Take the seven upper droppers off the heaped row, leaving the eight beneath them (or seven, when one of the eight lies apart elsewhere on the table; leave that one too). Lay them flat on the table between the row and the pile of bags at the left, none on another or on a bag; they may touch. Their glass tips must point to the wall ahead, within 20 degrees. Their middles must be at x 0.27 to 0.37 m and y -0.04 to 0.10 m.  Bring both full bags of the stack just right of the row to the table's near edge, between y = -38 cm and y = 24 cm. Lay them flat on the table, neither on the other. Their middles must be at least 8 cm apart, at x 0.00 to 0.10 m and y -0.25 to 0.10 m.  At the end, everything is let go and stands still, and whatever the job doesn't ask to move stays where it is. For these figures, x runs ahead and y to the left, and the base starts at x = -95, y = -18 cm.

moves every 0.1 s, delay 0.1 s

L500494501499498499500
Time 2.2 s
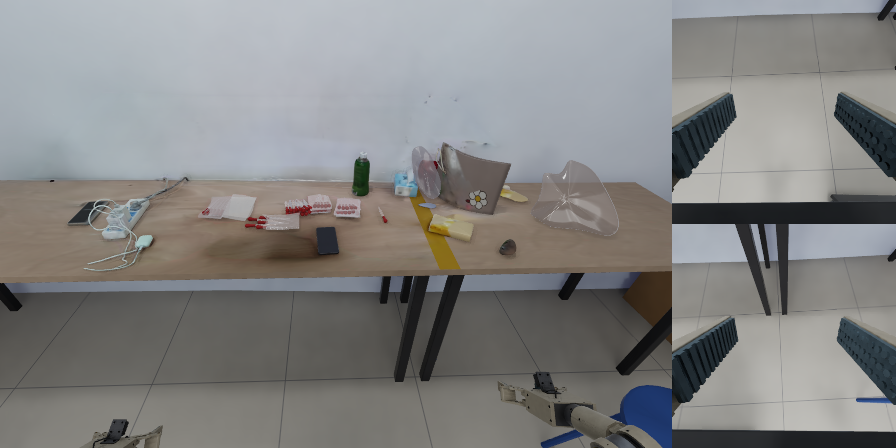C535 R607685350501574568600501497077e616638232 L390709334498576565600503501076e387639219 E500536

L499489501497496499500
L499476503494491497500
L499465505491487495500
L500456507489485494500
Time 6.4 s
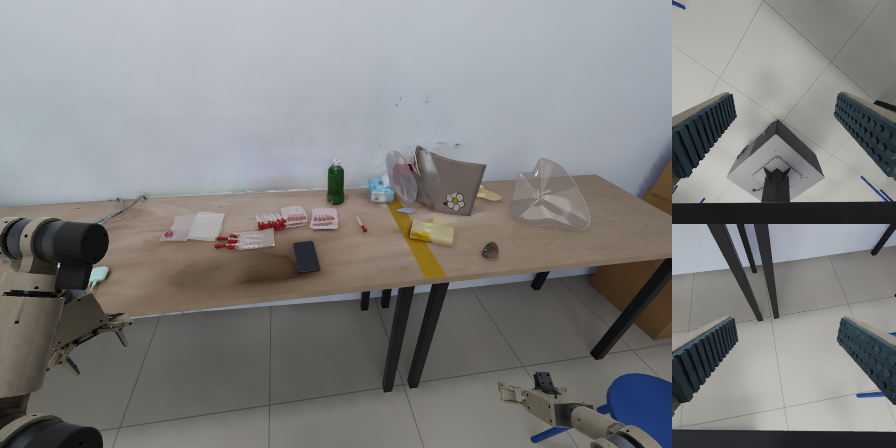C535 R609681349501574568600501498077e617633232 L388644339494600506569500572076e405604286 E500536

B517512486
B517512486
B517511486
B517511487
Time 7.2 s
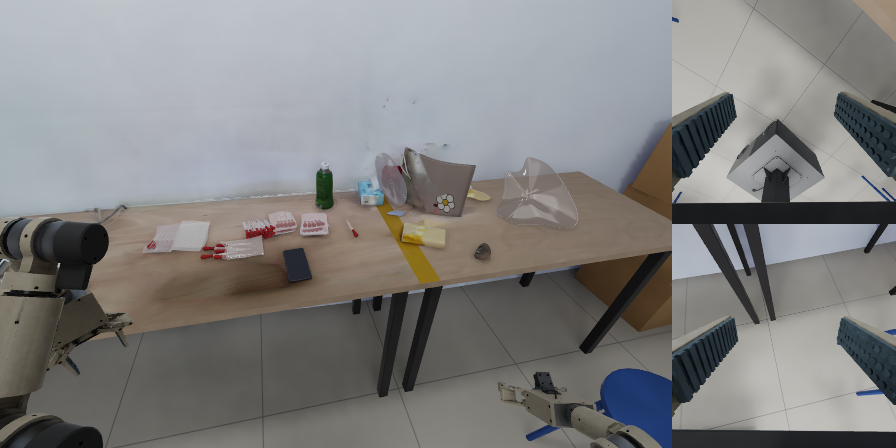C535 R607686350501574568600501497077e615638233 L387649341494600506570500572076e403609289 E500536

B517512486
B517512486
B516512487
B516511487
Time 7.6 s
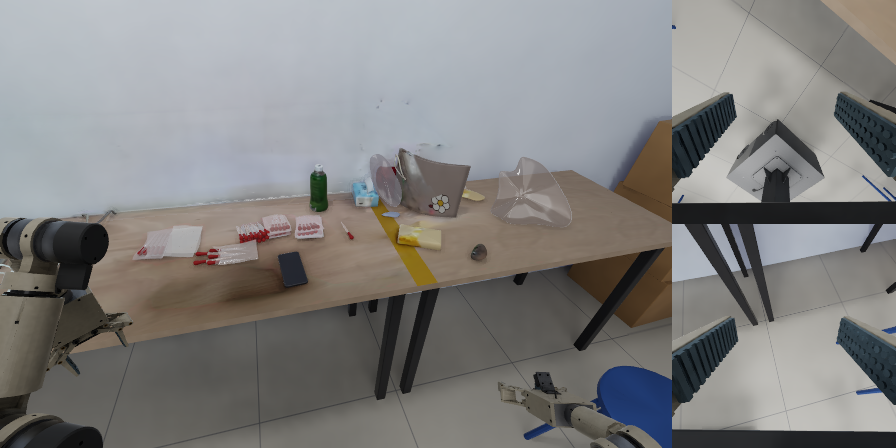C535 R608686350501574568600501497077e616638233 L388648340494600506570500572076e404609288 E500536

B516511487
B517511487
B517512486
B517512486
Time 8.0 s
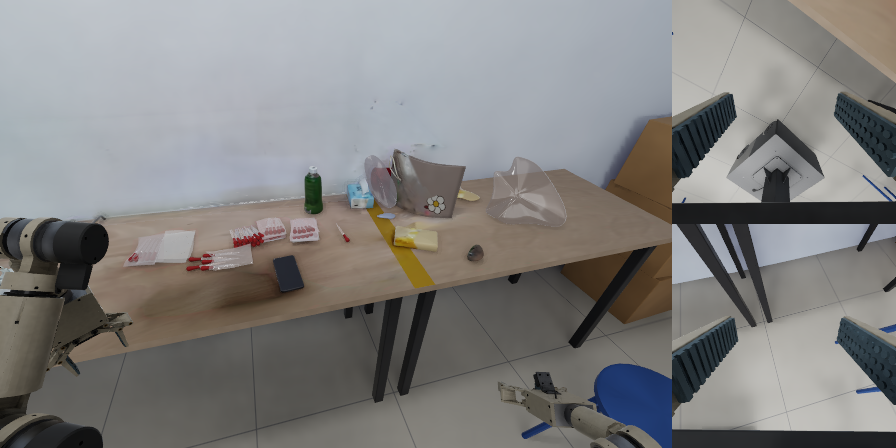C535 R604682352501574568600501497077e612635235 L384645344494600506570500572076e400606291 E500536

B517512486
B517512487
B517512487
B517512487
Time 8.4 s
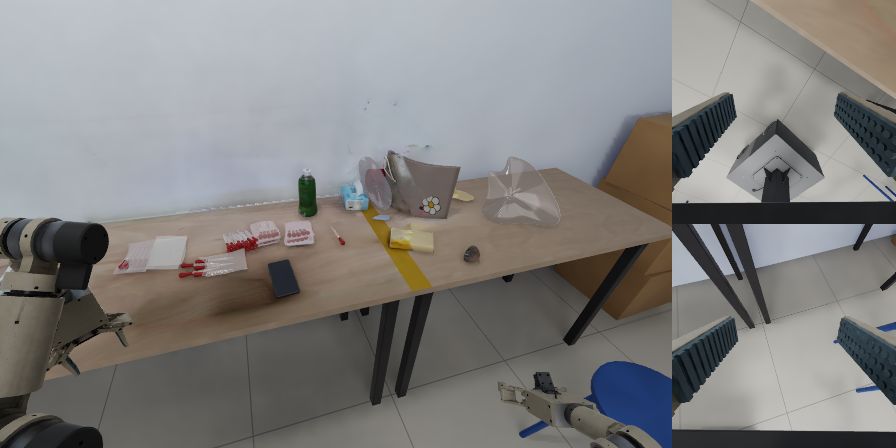C536 R607687352500574568600501498077e616640235 L387650341494600506569500572076e403611289 E500536

B517512487
B517511486
B516511486
B516511486
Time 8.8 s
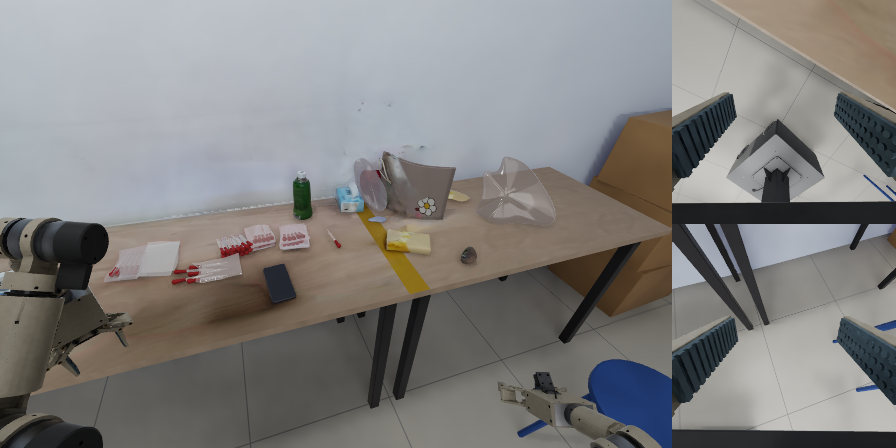C535 R607685351501574568600501497077e616637234 L387648341494600506569500572076e403608289 E500536

B516512487
B517512487
B517512487
B517512487
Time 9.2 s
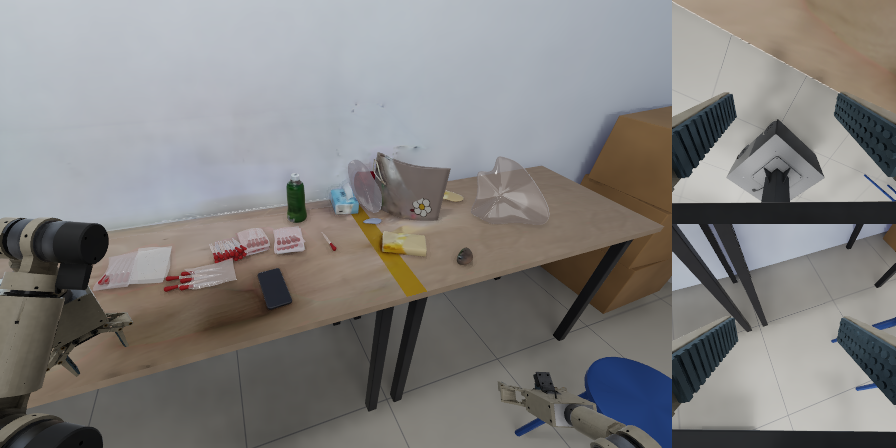C535 R606684350501574568600501497077e613637233 L385647342494600506570500571076e402608289 E500536

B517512487
B516512487
B516512486
B516512486
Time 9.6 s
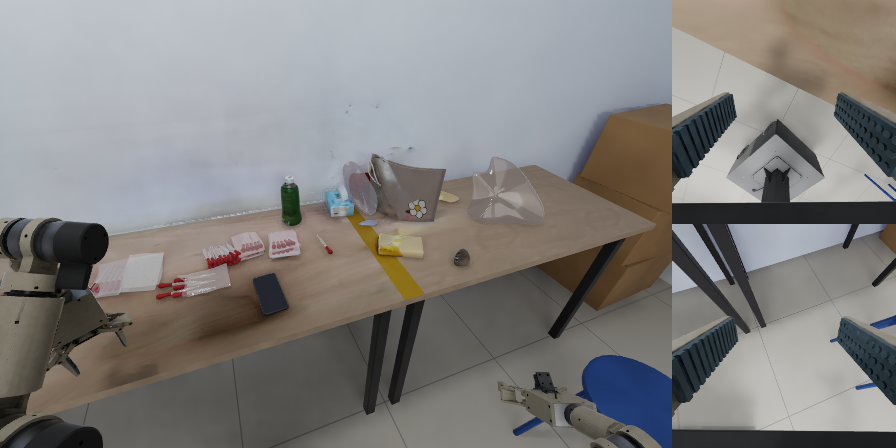C535 R606685348501574568600501496077e613637230 L386648340494600506570500571076e402608288 E500536

B517511486
B517511487
B517511487
B517512487
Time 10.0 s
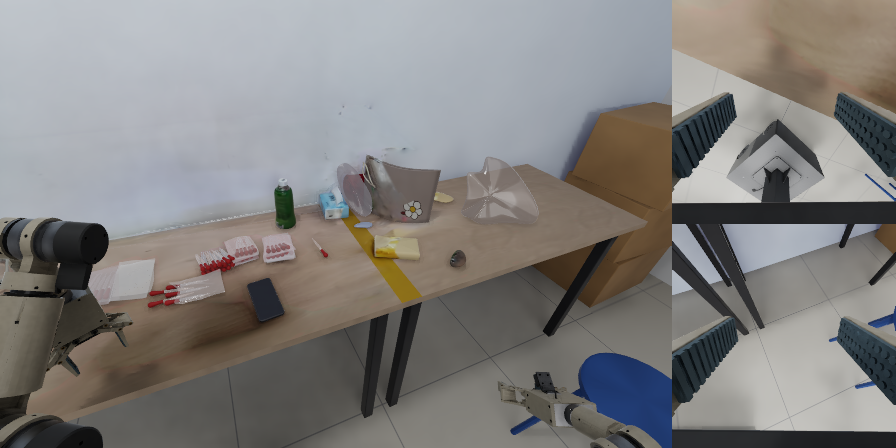C536 R605686346502574568600501496077e612639229 L384649339494600506570500571076e400610286 E500536

B516512487
B516512486
B516512486
B517512486
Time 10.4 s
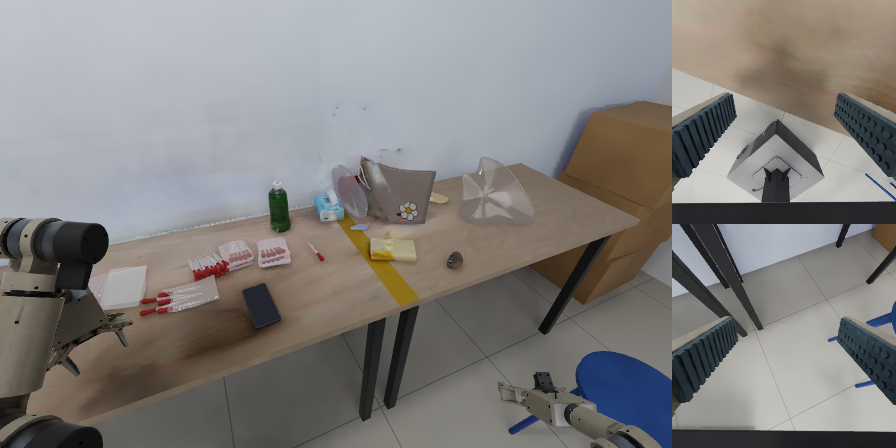C535 R608685348501574568600501497077e616638231 L388648339494600506570500572076e404608287 E500536

B517512486
B517512487
B517512487
B516512487
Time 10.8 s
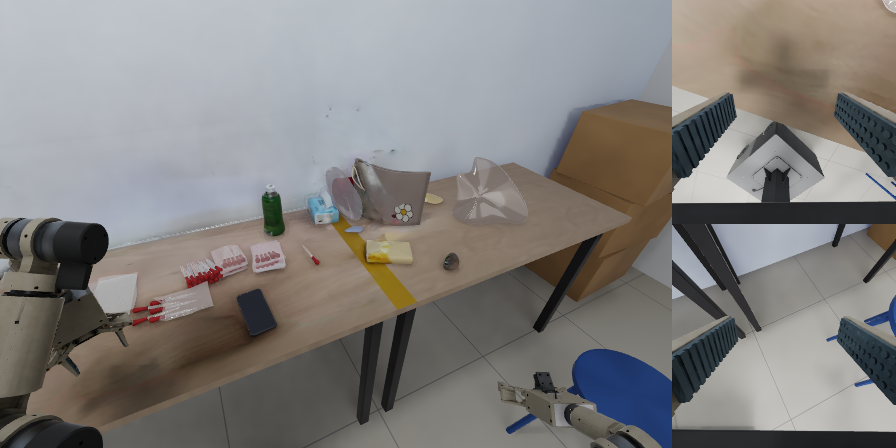C535 R608685350501574568600501498077e617638233 L388648340494600506569500572076e405609287 E500536

B516512487
B516512486
B516511486
B517511486
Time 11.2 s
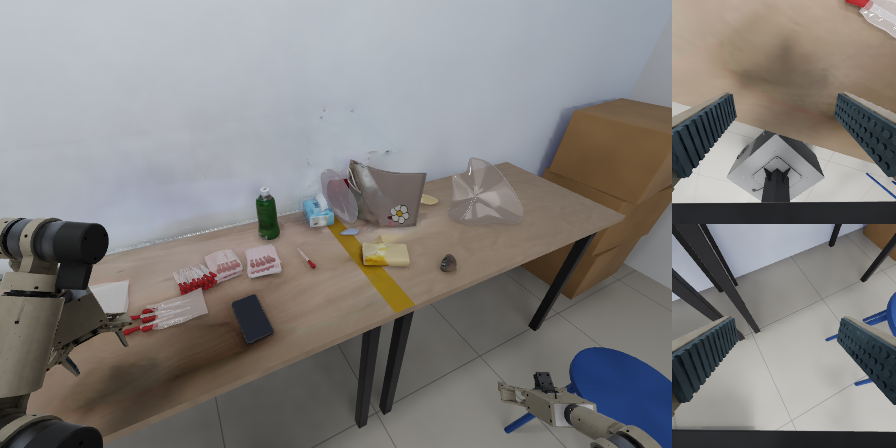C535 R606685349501574568600501497077e613638232 L385648341494600506570500571076e401608289 E500536

B517511487
B517512487
B516512487
B516512487
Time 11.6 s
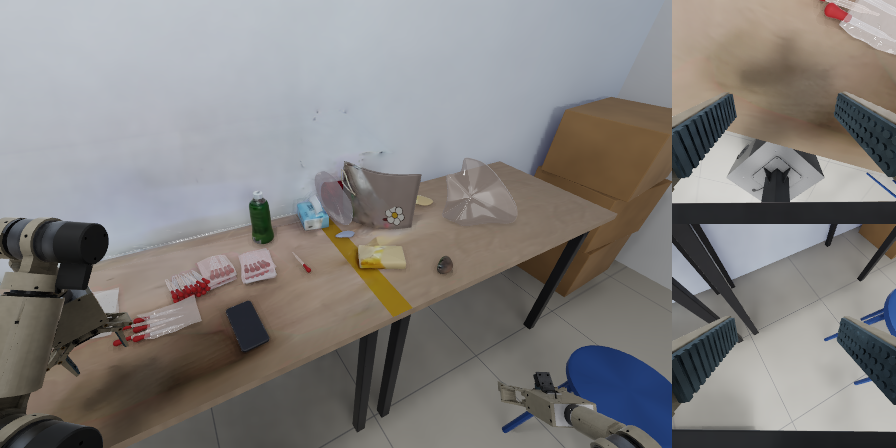C535 R604683349501574568600501496077e612636232 L384646342494600506570500571076e400606289 E500536

B516512486
B516512486
B517512486
B517512486
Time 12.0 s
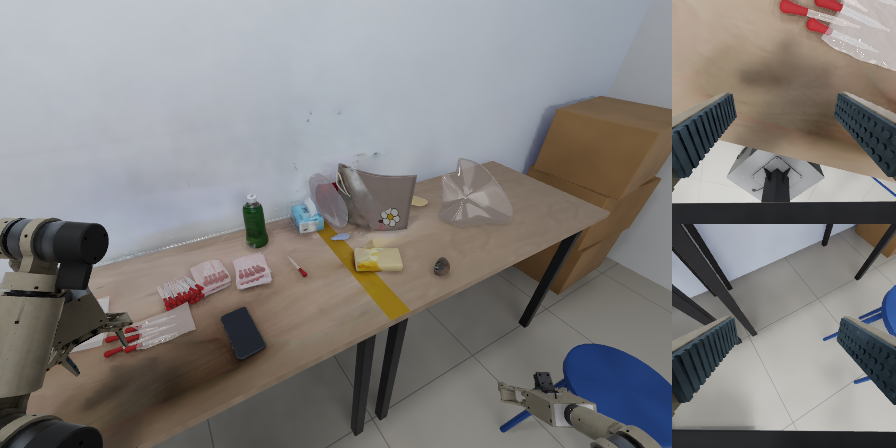C536 R607689348501574568600501498077e616642231 L387652338494600506569500572076e403612285 E500536

B517512487
B516512487
B516512487
B516512487
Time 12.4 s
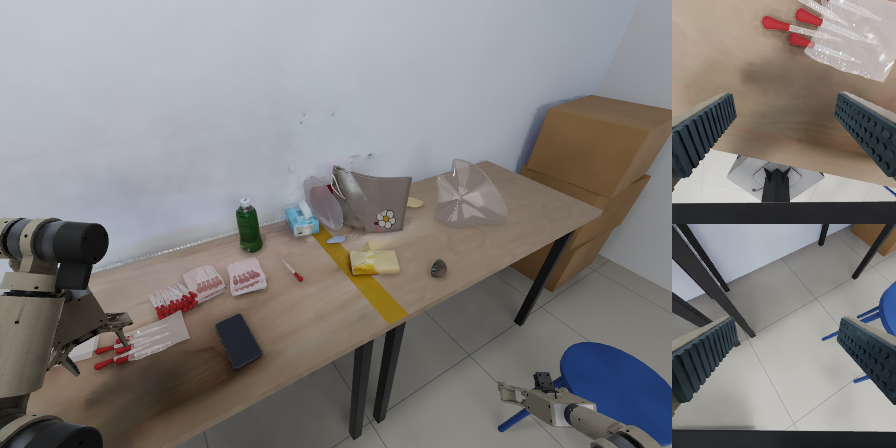C535 R609683350501574568600501497077e617636232 L388646340494600506569500572076e405607287 E500536

B516512486
B516512486
B516512486
B516512487
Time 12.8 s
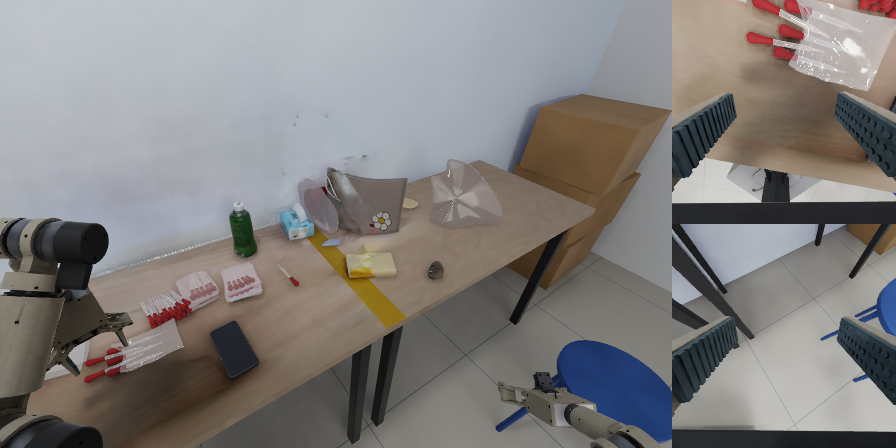C535 R607685350501574568600501497077e615637233 L387647342494600506570500571076e403608289 E500536

B516512487
B516512487
B516512487
B517511486
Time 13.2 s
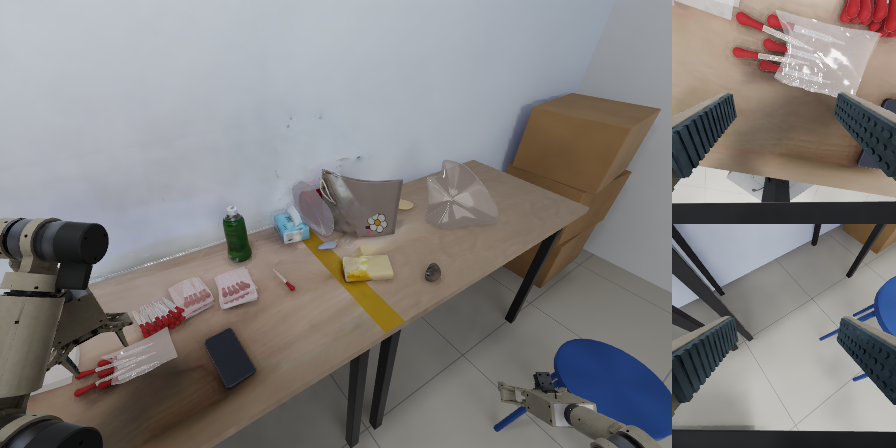C535 R607689352501574568600501497077e615642235 L386652342494600506570500572076e403612290 E500536

B517511486
B517511486
B516511487
B516512487
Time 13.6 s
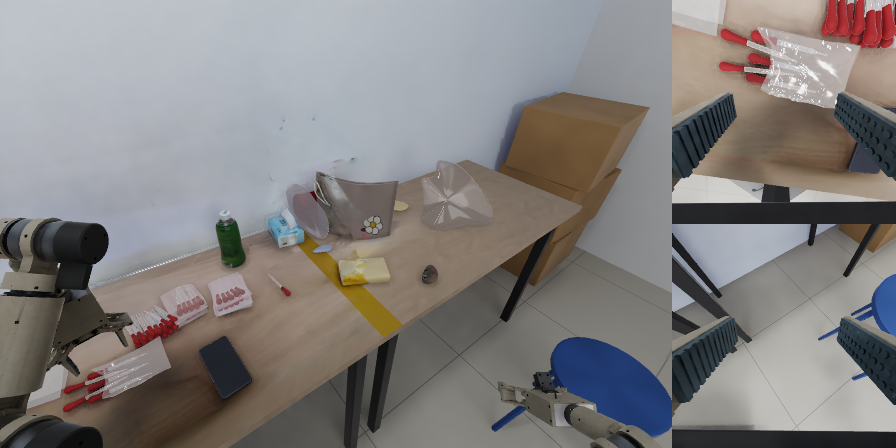C536 R611689348501574568600501497077e620641231 L391652338494600506569500572076e408612285 E500536

B516512487
B516512487
B517512486
B516512486
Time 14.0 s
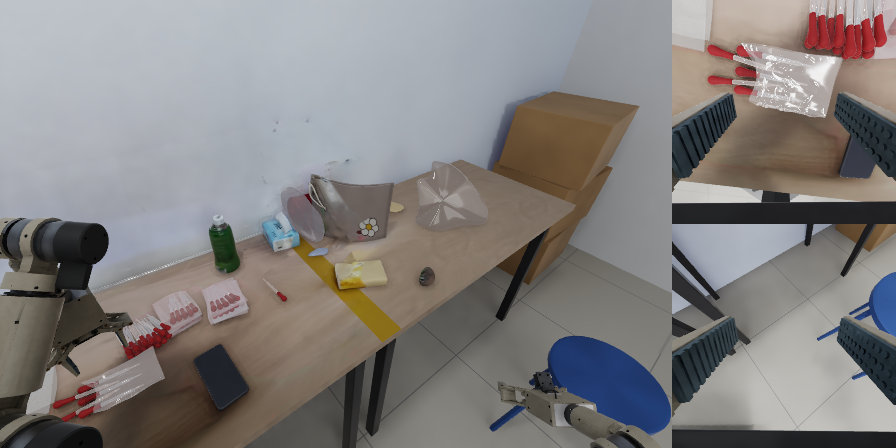C536 R606685349501574568600501497077e614637231 L386648340494600506570500572076e402608287 E500536

B516511486
B516511486
B517511487
B517511487
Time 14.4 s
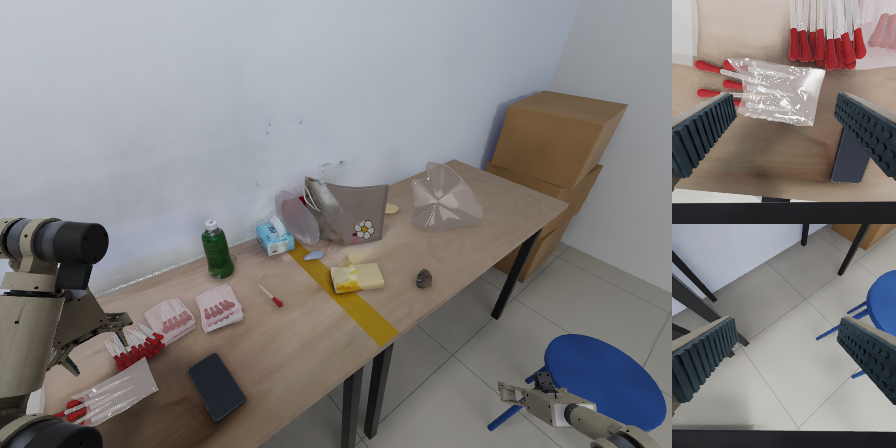C535 R607686348501574568600501496077e615638231 L387648340494600506570500571076e403609287 E500536

B517511487
B517511487
B517511487
B517510486
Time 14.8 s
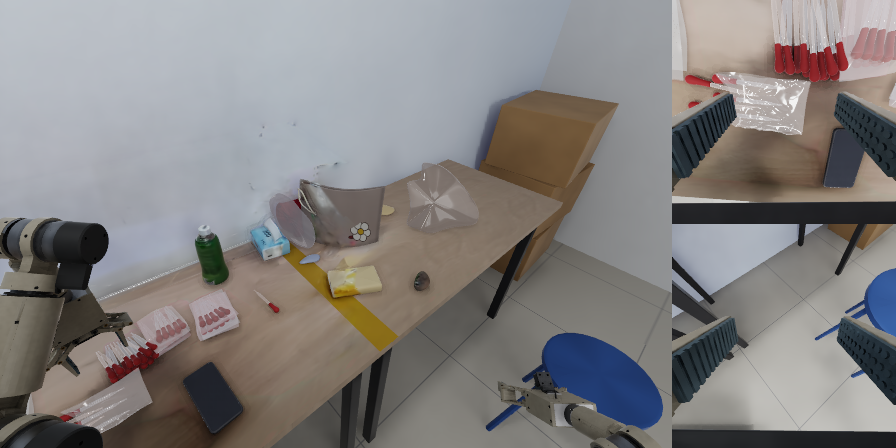C535 R609686349501574568600501496077e617639232 L389649342494600506570500571076e405609289 E500536

B517510486
B518510486
B518510486
B518510487
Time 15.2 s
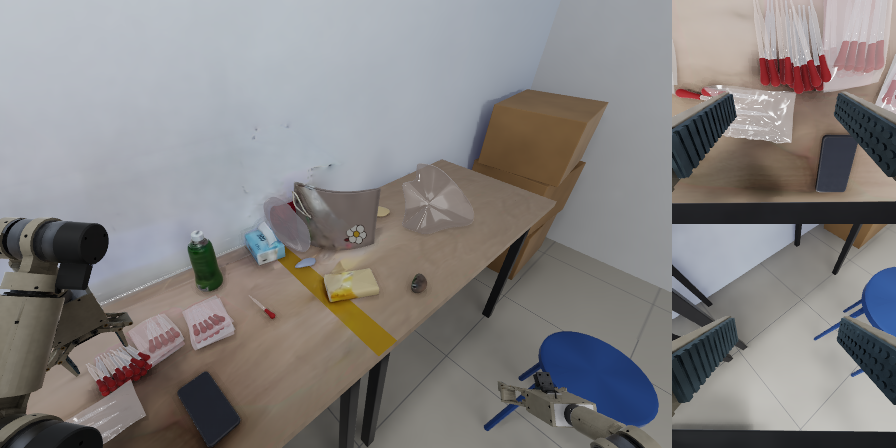C535 R607687350501574568600501497077e615639233 L387649341494600506570500572076e403610289 E500536

B514507490
B509504494
B505502497
hold
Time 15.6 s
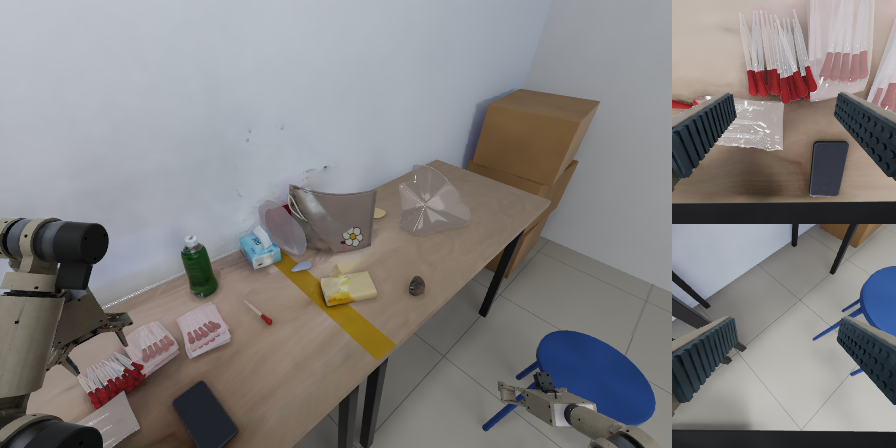C535 R607685351500574568600501498077e616638234 L387648341494600506569500572076e404609288 E501537

hold
E760580
E760580
E717537
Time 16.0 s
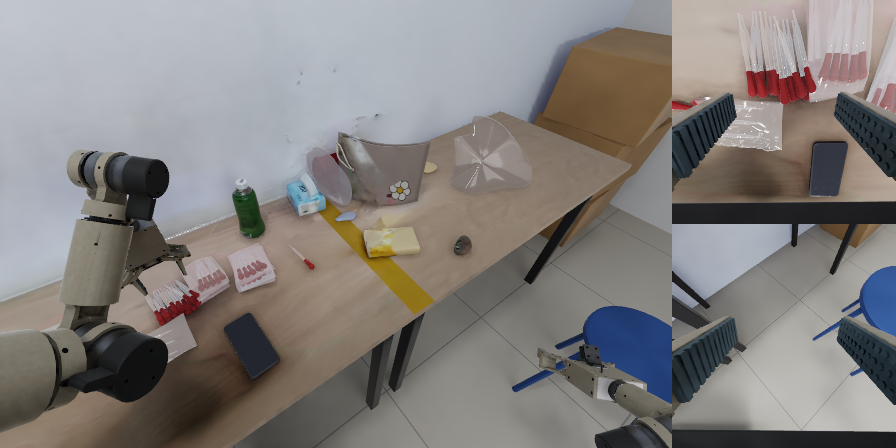C544 R625683331511574567598501482077e615635214 L405646354495600507579500561076e414606300 E514545

E647506
E575501
E519500
hold
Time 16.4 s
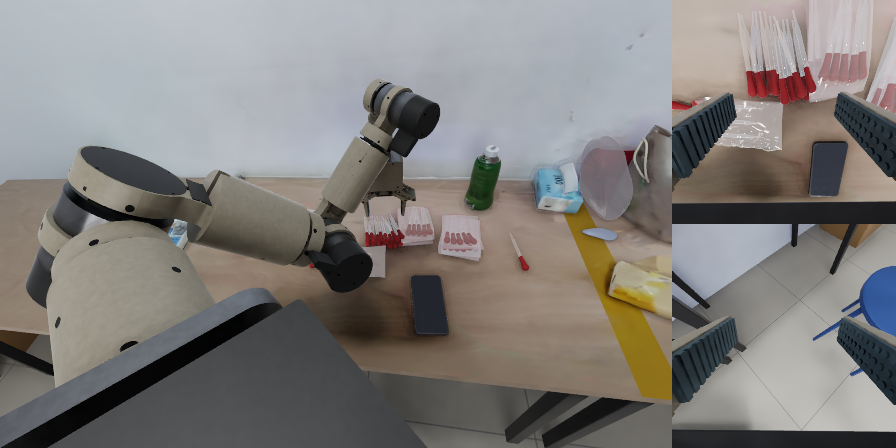C547 R653687225553574542560501420077e566640145 L508650391501600508600500491076e477611345 E552552

hold
L500506497499498498460
L499512494498495497460
L499520491495491496460
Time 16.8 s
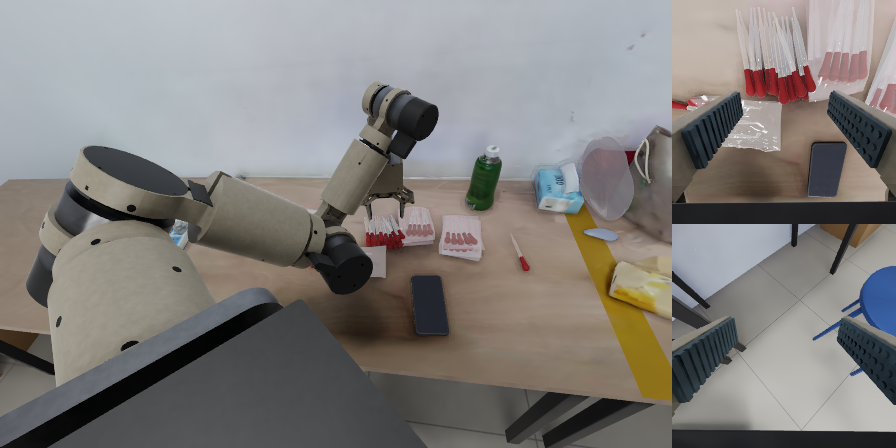C547 R653687224553574541560501420077e566640145 L508652390503600507600498493059e477612344 E552552

L499525489494489494469
L498519491496492496484
L499512494497495498494
L500505497498497498500
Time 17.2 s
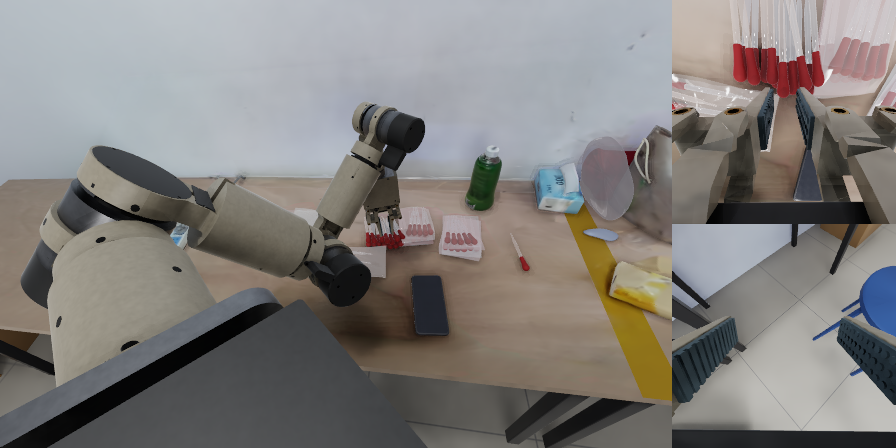C547 R653687224553574541560501420077e566640145 L508660387508600501599492506019e475616340 E552552

hold
hold
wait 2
L500506500
L501513500500501500500
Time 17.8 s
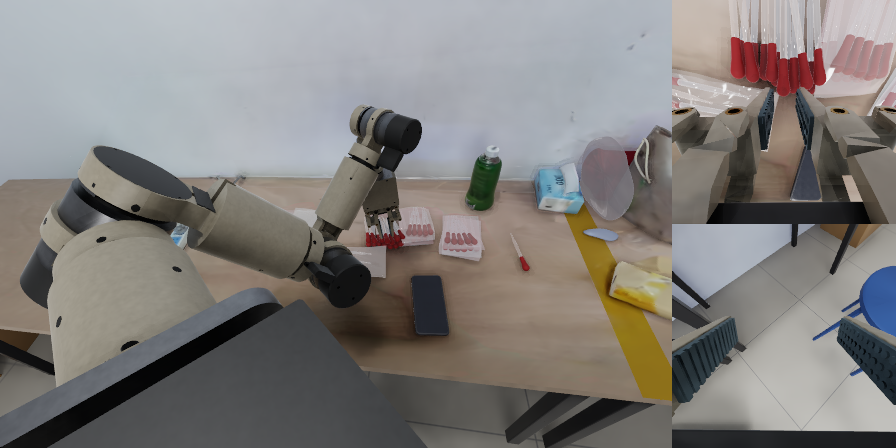C547 R653687224553574541560501420077e566640145 L508661386510600500599490508019e474617340 E552552

L500512500
L500509500
L500508500
L500508500
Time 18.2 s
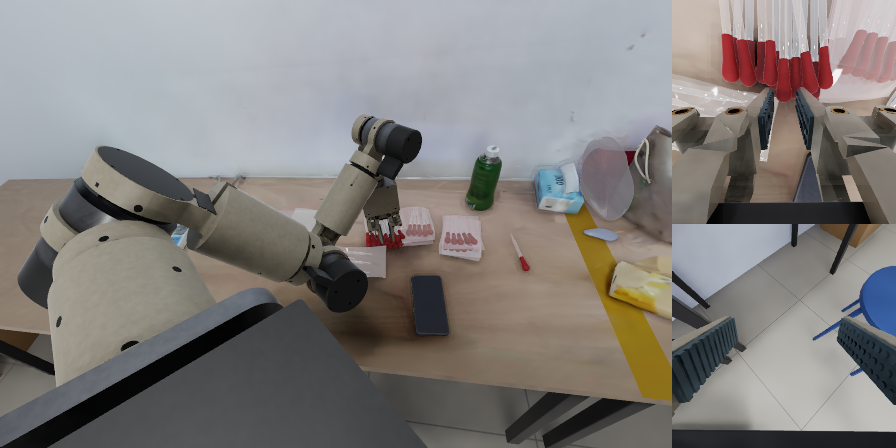C547 R653687224553574541560501420077e566640145 L508666386510600500599490507019e473619339 E552552

L500504500500500500490
L500501500500500500490e496502503
L500500501500500500493e496502503
hold
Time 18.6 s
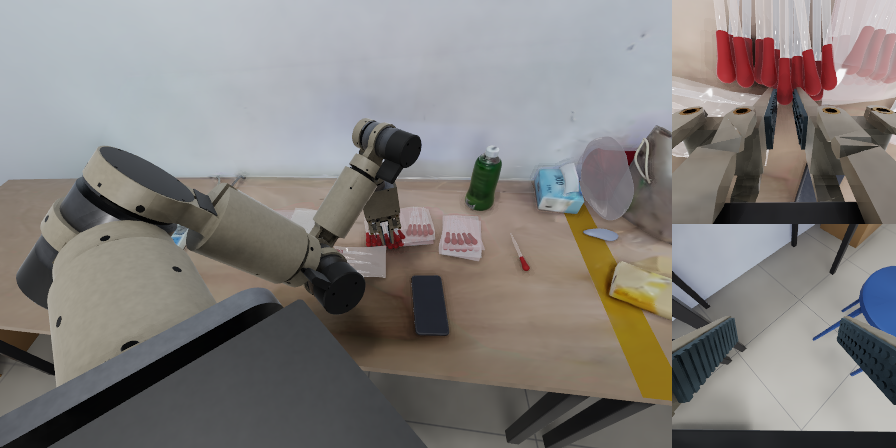C547 R653687224553574541560501420077e566640145 L508668386510600500599490507013e471620339 E552552

hold
hold
L500499500501500500506
hold
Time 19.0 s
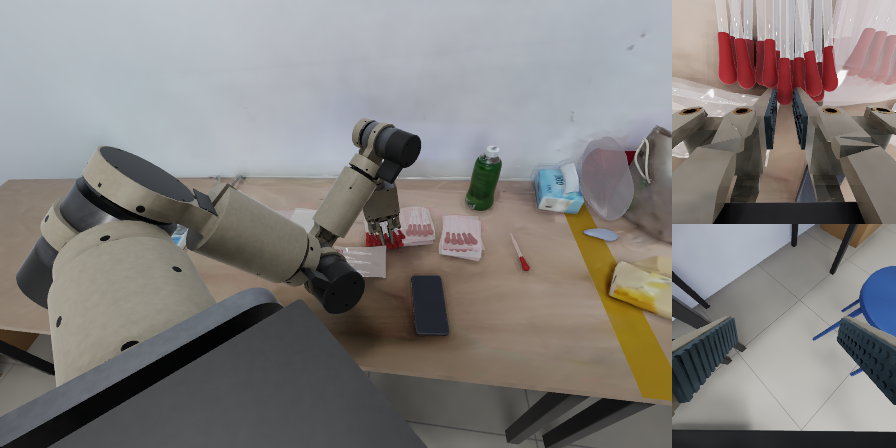C547 R653687224553574541560501420077e566640145 L508668386509600500599491507013e471620339 E552552

hold
hold
L500493500
L500487500
L496482502500501500500
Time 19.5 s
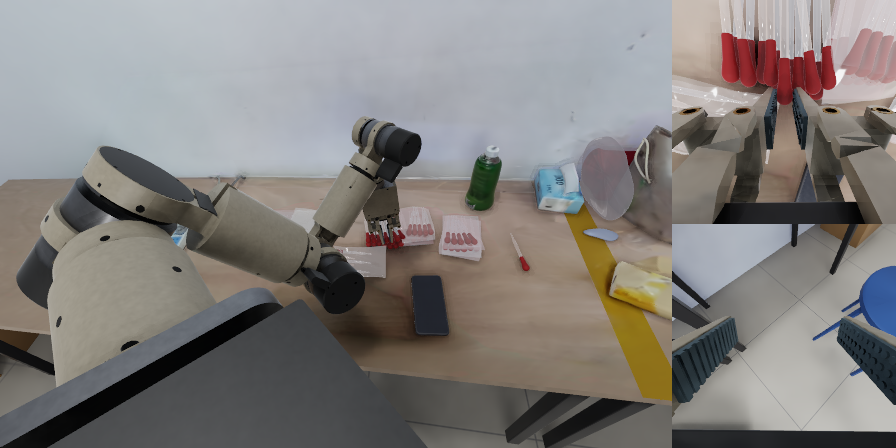C547 R653687224553574541560501420077e566640145 L508666386509600501599491507013e472619339 E552552

L490479503501502501500
L472488508503504502500
L456498512504507502500
L450502513504508502500
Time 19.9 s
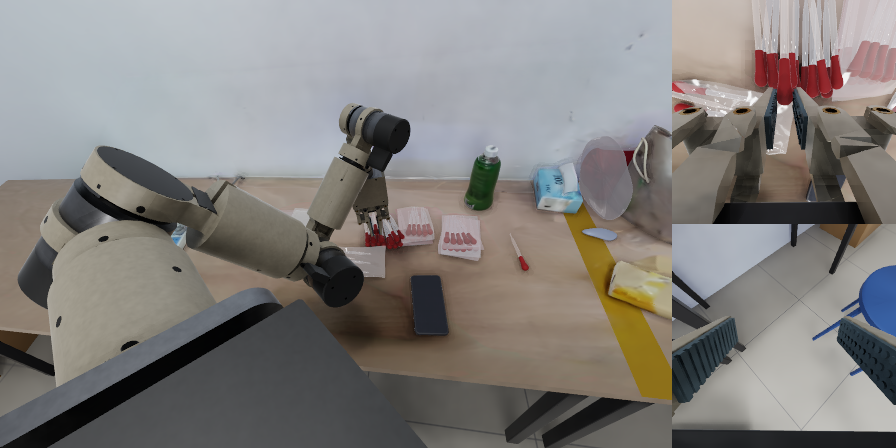C547 R653687224553574541560501420077e566640145 L501660388508600502600492503013e471619342 E552552

L449502513504508503500
L448502513504507503500
L448502513504507503500
L457505511503506503500
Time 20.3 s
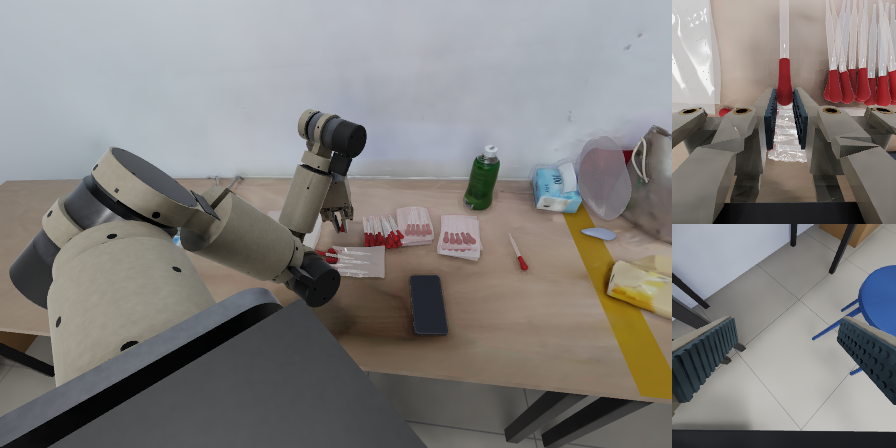C547 R653687225553574541560501420077e566640145 L476661394504600508599497489013e457626346 E552552

L466507509503505502500e485507497
L482514505502503501500e495507488
L495522500
L498520499
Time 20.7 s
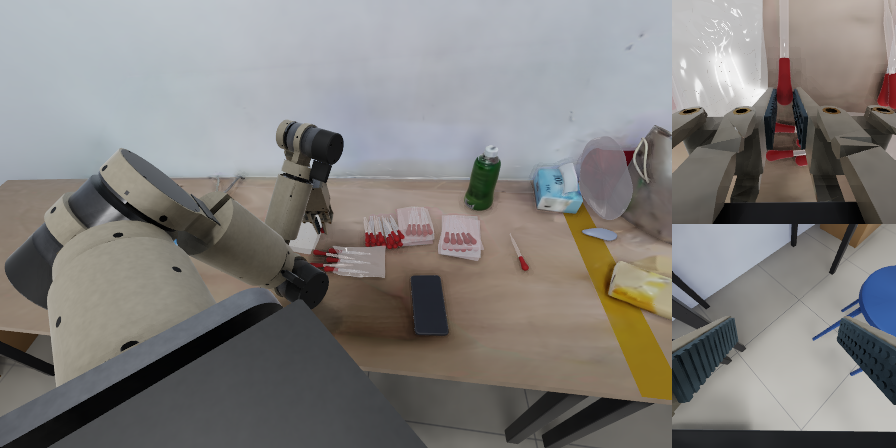C547 R653687225553574541560501420077e566640145 L465666398502599511599500483013e450629345 E552552

L499515499
L500511499
L500509499e506501492
L500505500e508499494
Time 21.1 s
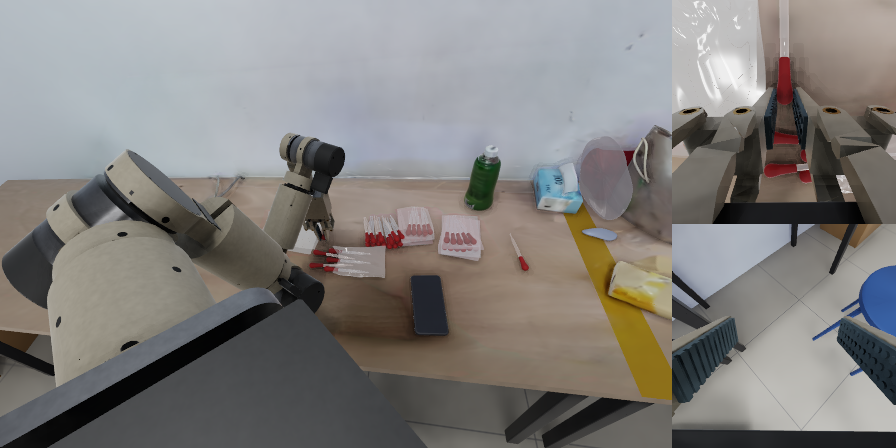C547 R653687225553574541560501420077e566640145 L465672398502599511599500483013e448631341 E552552

hold
hold
hold
L500500500500500500514
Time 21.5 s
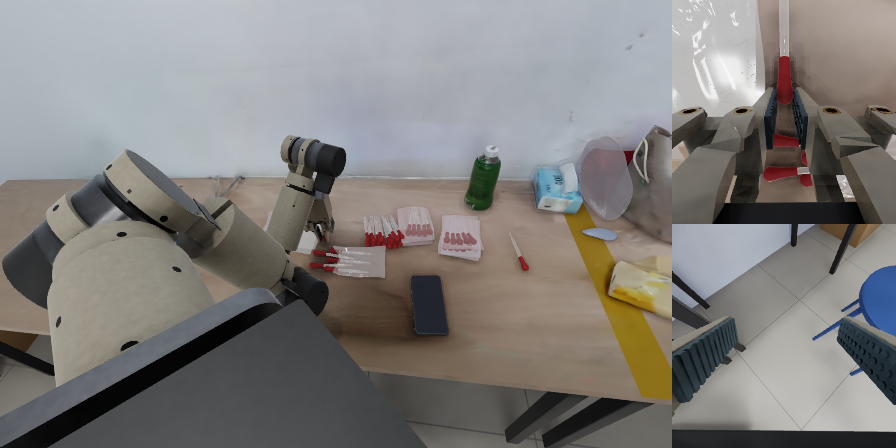C547 R653687225553574541560501420077e566640145 L465673398502599510599500483013e450631340 E552552

L500500500500500500505
hold
hold
hold
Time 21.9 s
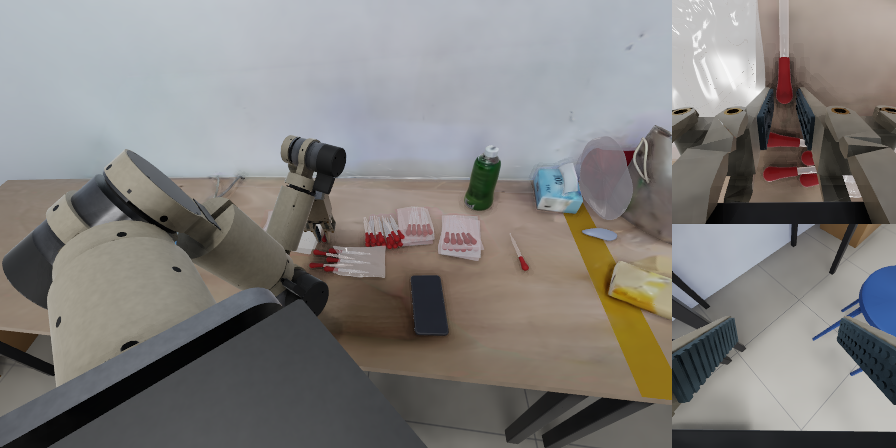C547 R653687225553574541560501420077e566640145 L465673398502599510599500483019e450631340 E552552

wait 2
L500492500
L500485500
L504479500499499497500
L508474500498497494500
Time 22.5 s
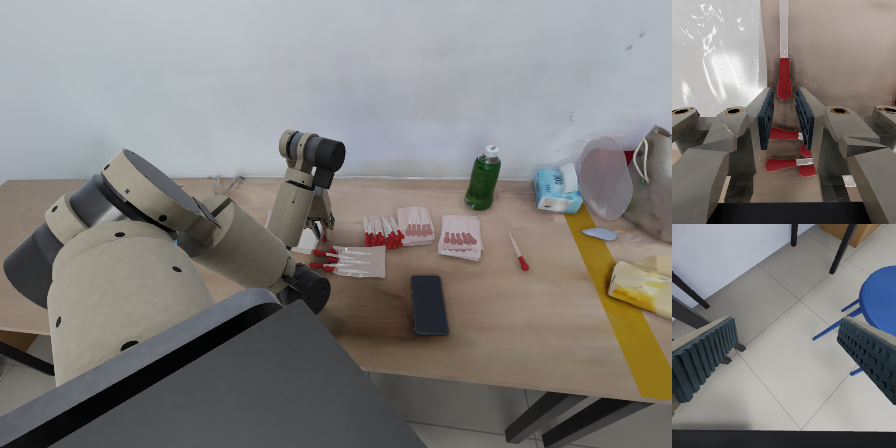C547 R653687225553574541560501420077e566640145 L465668397503599510599499483019e452630342 E552552

L517484500497494486493e523487503
L524495500495491480493e523489495
L526499498494491479495
L526500499495490479500
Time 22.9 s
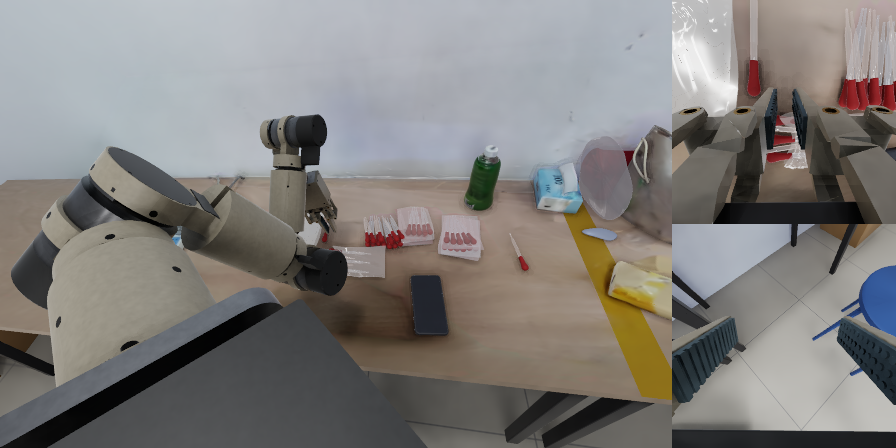C547 R653687225553574541560501420077e566640145 L473663397525597505597476494013e459625343 E552552

L526500498494490479500
L526500498494491479500
L524503499496493485500e513494493
L523505499497495490500e514494491
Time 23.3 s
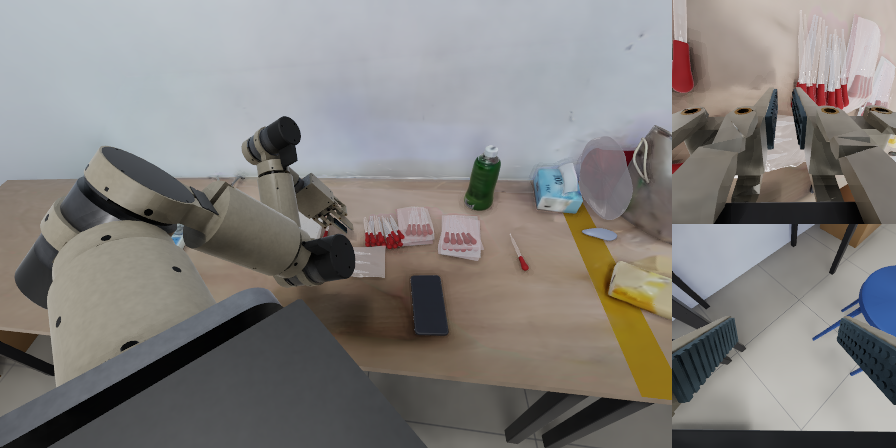C547 R653687225553574541560501420077e566640145 L484663396552585503585448509012e462624341 E552552

L518504498498498495500
L512504498
L506502499
L502501500
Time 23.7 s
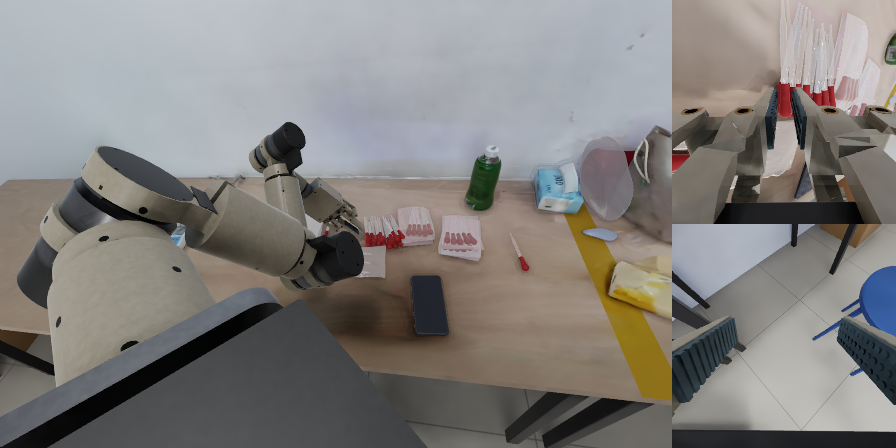C547 R653687225553574541560501420077e566640145 L491665396557582503581443512012e466622338 E552552

hold
hold
hold
L501503504
L503507509500499499500
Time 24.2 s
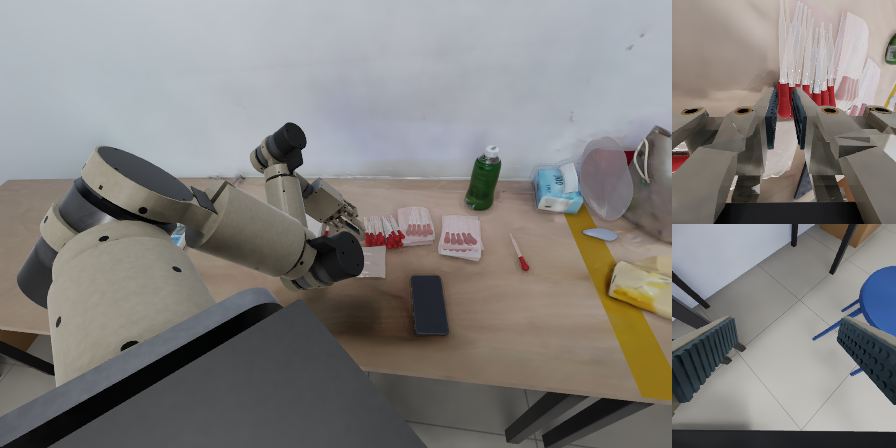C547 R653687225553574541560501420077e566640145 L492666396557582503581443513012e466622338 E552552

L504509511499498500500
L504509511
L505507507
L504506503
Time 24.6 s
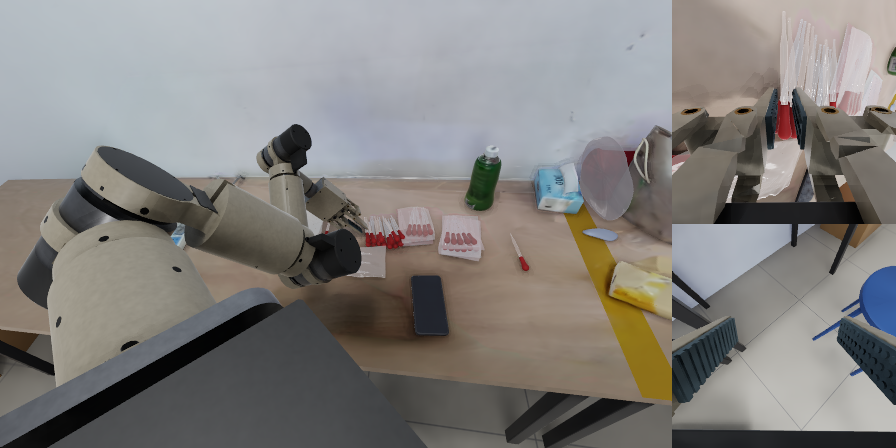C547 R653687225553574541560501420077e566640145 L493669401557582503581443514012e465622339 E552552

L504506500
L504505500
L502503500500500500494
L500501500500499500494
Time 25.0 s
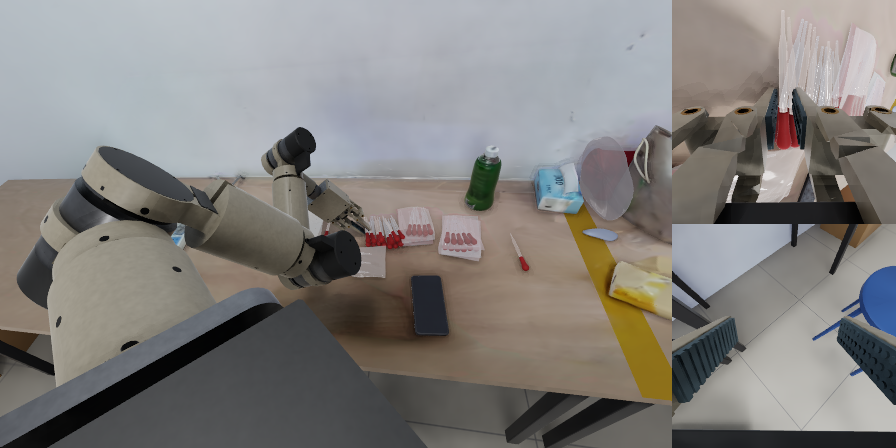C547 R653687225553574541560501420077e566640145 L495672401557582503581443514011e465622339 E552552

hold
hold
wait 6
L500493500
L500487500
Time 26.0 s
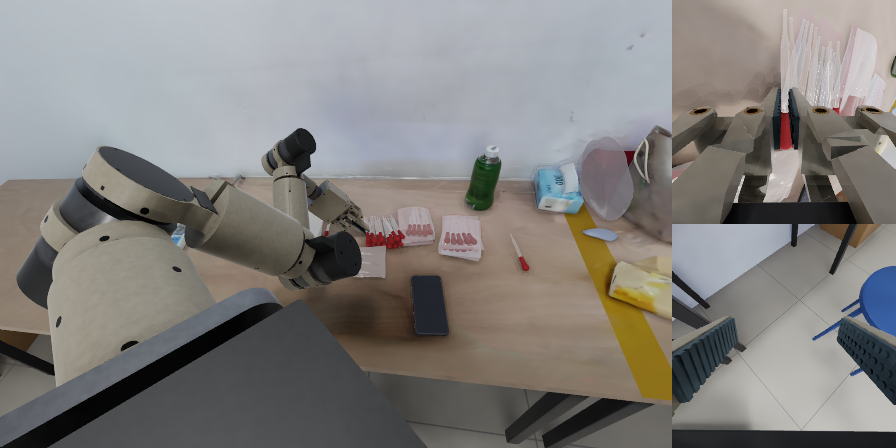C547 R653687225553574541560501420077e566640145 L495671401557582503581443515006e465622339 E552552

L498482501501502502500
L495479502501503504500
L488488505503505511500
L481498508506508517500
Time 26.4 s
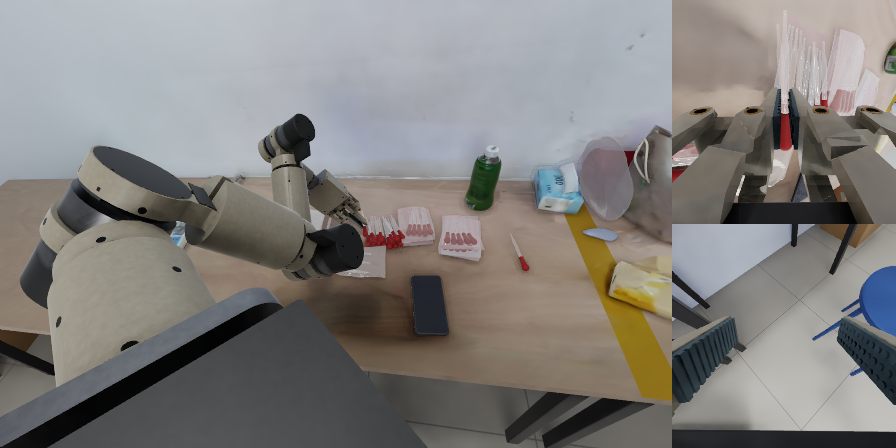C547 R653687225553574541560501420077e566640145 L492664401552585502585448512006e466620342 E552552

L478501508506509519500
L477502507505510520500
L477502507505510520500
L477502508506510520500
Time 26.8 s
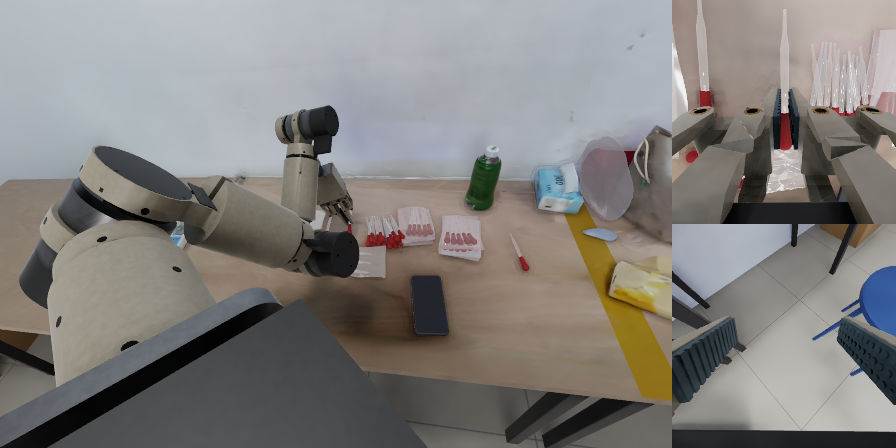C547 R653687225553574541560501420077e566640145 L483665405526597505597475496006e465620346 E552552

L481503507505509517500
L484504505504507515500
L490512503502504508500
L497520501
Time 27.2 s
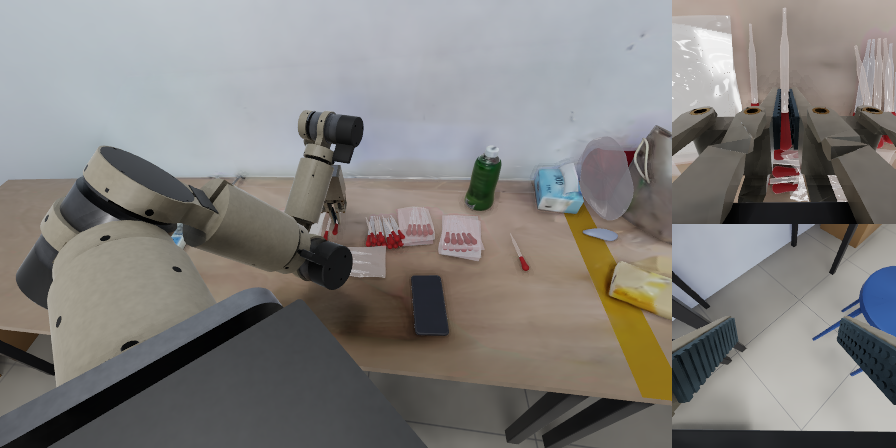C547 R653687224553574541560501420077e566640145 L475667407503599510599498484006e462622347 E552552

L499516499
L499511499
L500505500
hold
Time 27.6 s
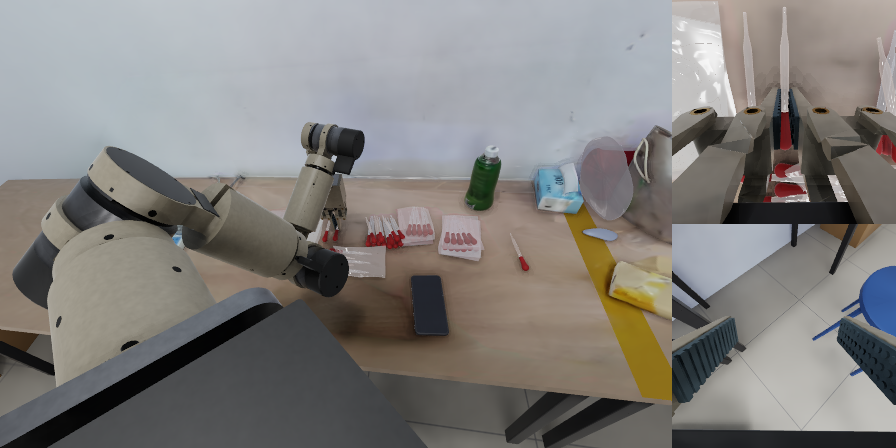C547 R653687225553574541560501420077e566640145 L474673408503599510599499483006e460624345 E552552

hold
hold
L500500500501500500506
L500500500501500500506
L500500500500500500505
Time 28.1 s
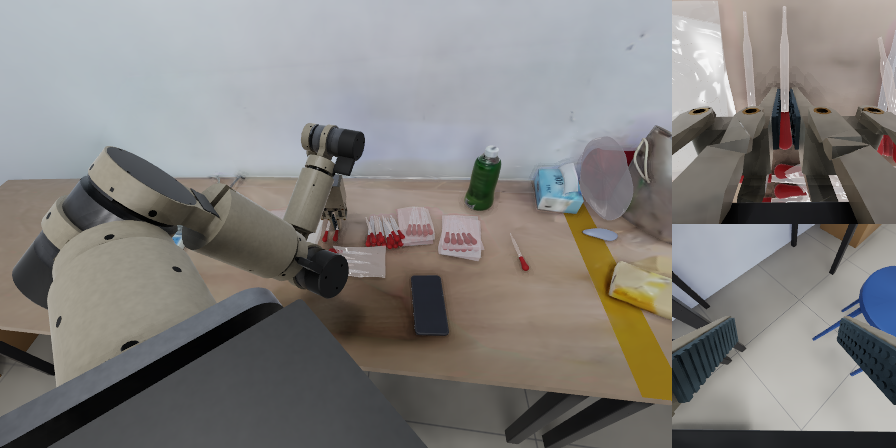C547 R653687225553574541560501420077e566640145 L475673408503599511599499483007e460624344 E552552

hold
hold
hold
L500494500
L500488500
